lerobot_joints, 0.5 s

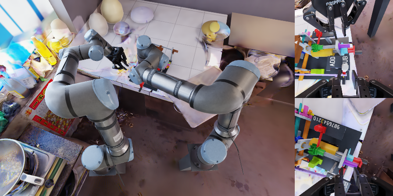R joints -44 -108 -93 -62 86 -218, 551 30 182, 14 3 -99, -98 12 -14, 27. L joints -79 -107 -93 -81 60 134, 587 153 197, -7 -53 -85, -87 45 -20, 27. Camera -122 18 1068, 47 0 -89, -4 -100 -2
{"right_j1.pos": -44.4, "right_j2.pos": -108.2, "right_j3.pos": -93.0, "right_j4.pos": -61.9, "right_j5.pos": 85.5, "right_j6.pos": -218.3, "right_grip.pos": 30, "left_j1.pos": -78.7, "left_j2.pos": -107.4, "left_j3.pos": -92.9, "left_j4.pos": -81.3, "left_j5.pos": 60.0, "left_j6.pos": 134.3, "left_grip.pos": 31}

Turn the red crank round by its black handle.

{"right_j1.pos": -30.5, "right_j2.pos": -101.4, "right_j3.pos": -103.6, "right_j4.pos": -51.7, "right_j5.pos": 80.7, "right_j6.pos": -225.4, "right_grip.pos": 31, "left_j1.pos": -78.7, "left_j2.pos": -107.4, "left_j3.pos": -92.9, "left_j4.pos": -81.3, "left_j5.pos": 60.0, "left_j6.pos": 134.3, "left_grip.pos": 31}
